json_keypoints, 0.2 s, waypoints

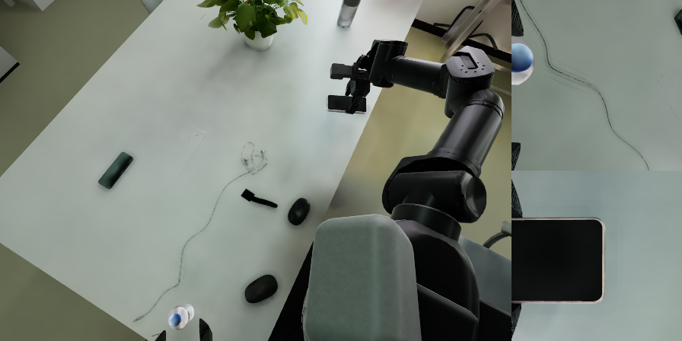R 198 -715 52, 7 -1 -100, 39 -92 4, 76. L 332 250 189, 49 -49 -72, -70 -71 0, 92. Camera 224 35 1023, 16 -30 -94, -88 -48 0
{"right": {"points": [190.4, -713.8, 171.6, 179.9, -671.0, 50.0, 217.1, -759.7, 53.7]}, "left": {"points": [273.4, 308.3, 275.5, 293.1, 209.6, 189.4, 371.9, 289.4, 188.9]}}

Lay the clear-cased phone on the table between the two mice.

{"right": {"points": [207.0, -660.6, 181.7, 204.8, -631.5, 60.8, 228.1, -691.9, 63.2]}, "left": {"points": [273.4, 308.0, 275.9, 293.2, 209.4, 189.7, 371.9, 289.3, 189.2]}}
